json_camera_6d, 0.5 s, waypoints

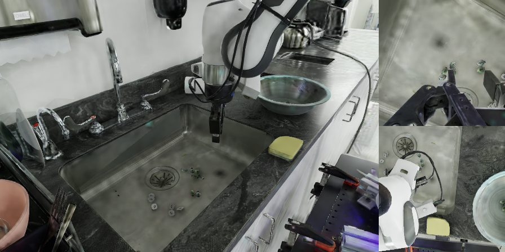R 81 24 704, 3 86 51, -25 50 -83, 40. Camera 572, -3 -85 -52
{"arm": {"position": [0.081, 0.024, 0.704], "rotation": [0.968, 0.104, -0.227, -0.249, 0.500, -0.829], "gripper": 0.040}}

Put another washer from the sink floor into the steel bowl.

{"arm": {"position": [0.006, 0.161, 0.724], "rotation": [0.982, 0.066, -0.174, -0.183, 0.517, -0.836], "gripper": 0.040}}
